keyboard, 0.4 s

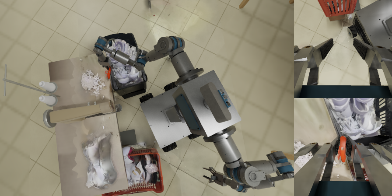R -330 1338 477, -1 100 1, 99 1 -12, 21. L 508 1482 -428, -41 91 2, 5 0 100, 60. Base. Camera 1394, 0 99 16, 100 0 0

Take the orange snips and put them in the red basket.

R> d9 s13 q2 x21 L> a15 r6 w11 e1 j1 z2
